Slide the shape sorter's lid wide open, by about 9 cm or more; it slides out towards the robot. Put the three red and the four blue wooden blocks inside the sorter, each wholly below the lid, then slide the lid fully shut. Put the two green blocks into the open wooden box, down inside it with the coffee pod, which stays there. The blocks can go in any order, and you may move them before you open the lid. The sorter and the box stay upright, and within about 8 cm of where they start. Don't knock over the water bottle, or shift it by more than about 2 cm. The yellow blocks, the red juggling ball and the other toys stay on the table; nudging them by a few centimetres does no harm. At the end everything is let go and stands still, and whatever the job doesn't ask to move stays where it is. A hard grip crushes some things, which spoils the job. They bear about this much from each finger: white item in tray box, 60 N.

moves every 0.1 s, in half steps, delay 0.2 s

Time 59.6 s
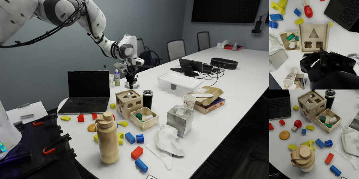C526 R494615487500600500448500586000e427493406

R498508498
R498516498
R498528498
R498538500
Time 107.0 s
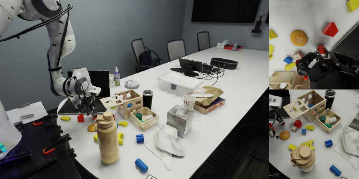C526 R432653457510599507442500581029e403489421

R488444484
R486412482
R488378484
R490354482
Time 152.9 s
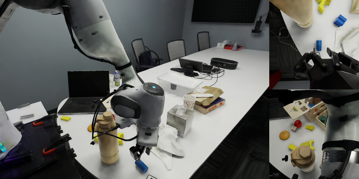C526 R509639363492599509576500565054e442484364

hold
R502504500
R502504498
R502504500
R502504500
R502504498
R502504498
R502504500
R502504500
R502504500
R502504500
R502504500
R508516501
R516530502500502500500
R515550506500504500500
R513564508
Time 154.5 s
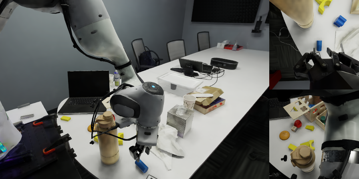C526 R508639363492599509576500565054e442484364

R509572507
R507572507
R509564505
R512554504
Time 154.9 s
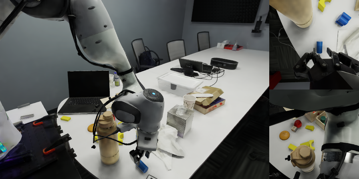C526 R508647364491599509577501564054e445489365

R510534501
R506520499
R504508499
R502502500
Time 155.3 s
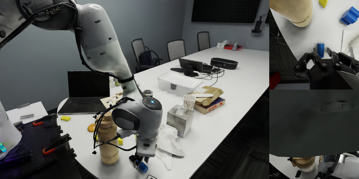C526 R507654365491599509577501564054e447495366

hold
hold
hold
hold
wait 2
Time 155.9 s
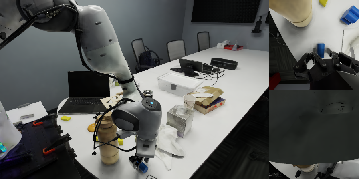C526 R508655365492599509577501563054e448496365

R498500500500502500460
R498498500500502500460
R498498502500500500460
R498498500500500500460
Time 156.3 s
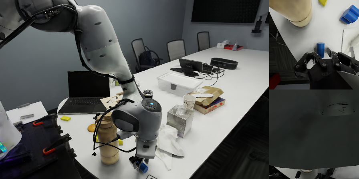C526 R508655365492599510578500563047e448496364

R498498500500500500467
R498498500500500500471
R498498500500500500471
R490484497500500500471
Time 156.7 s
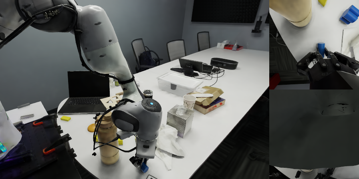C526 R508655365492599510578500563029e448496364

R484472496
R487438494
R493404493
R494380511
R486368530
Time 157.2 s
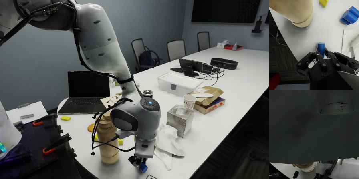C526 R507653365493599510578499563029e447493364

R471368563499500506490
R462372585497500508490
R463382604493494509490
R466392610488488510490
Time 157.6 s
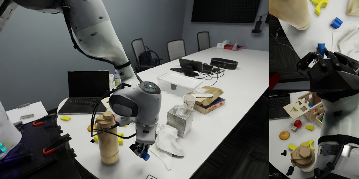C526 R509637369495599511577496563029e441482366

R474410626471460516490
R481426637454436522490
R479438649453440518490
R480446657460454511490
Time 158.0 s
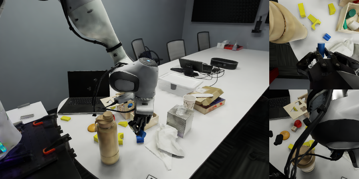C526 R505623389490599505567503574029e432474375

R475452650465466505490
R472458639467470503490
R473458634467472501490
R474456638468474499490
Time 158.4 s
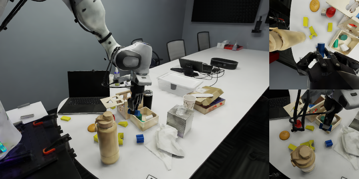C526 R498615416486598487543518588029e425473389

R476460642470474498490
R477464646470476498490
R490488640474484496490
R502508632480494495490
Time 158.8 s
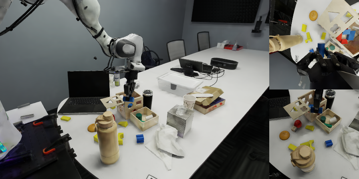C526 R490608439487596475527528592029e420476399

R515528621485500494490
R520540614485504494490
R522536588487506494490
R520528570487506494490
